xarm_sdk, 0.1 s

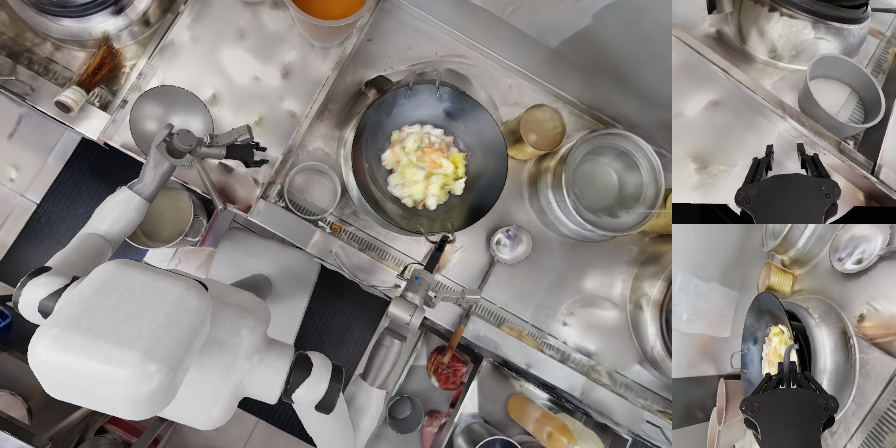R 365 -495 249, 84 -31 -44, -52 -28 -81, 9. L 454 79 71, 33 -72 -61, -85 -50 14, 35. Camera 207 -145 1181, 10 -6 -99, 33 -94 9
right.set_servo_cartesian([365.0, -495.5, 249.0, -118.5, -23.4, -98.3])
right.set_gripper_position(105)
left.set_servo_cartesian([453.7, 79.4, 70.9, 167.2, -51.4, -49.3])
left.set_gripper_position(407)

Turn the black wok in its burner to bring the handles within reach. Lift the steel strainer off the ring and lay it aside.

right.set_servo_cartesian([370.7, -507.0, 246.0, -117.4, -23.3, -96.8])
right.set_gripper_position(0)
left.set_servo_cartesian([462.7, 42.5, 69.4, 171.0, -49.8, -57.7])
left.set_gripper_position(415)
